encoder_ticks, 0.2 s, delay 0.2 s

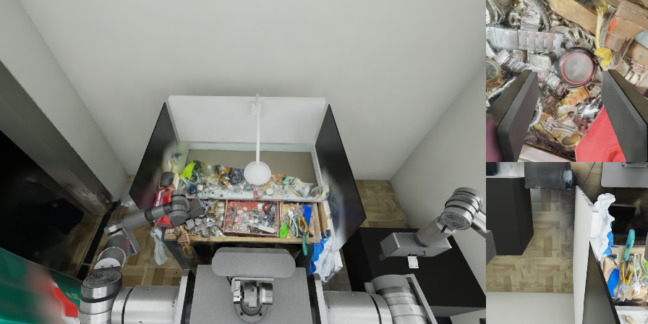R joints 83 27 -48 -120 130 101 -135, 183 -492 311, 2 0 -100, -1 100 0, 80. L joints -130 -68 155 -125 -43 116 70, 406 287 70, 11 5 -99, -49 87 -1, 33. Camera -96 13 1143, 63 2 -77, 3 -100 0
2991,2356,1498,686,3522,3200,511,80,569,1270,3814,627,1554,3373,2844,33

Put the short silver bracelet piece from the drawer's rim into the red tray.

2992,2353,1496,681,3521,3200,513,79,660,1233,3929,648,1710,3297,3117,32
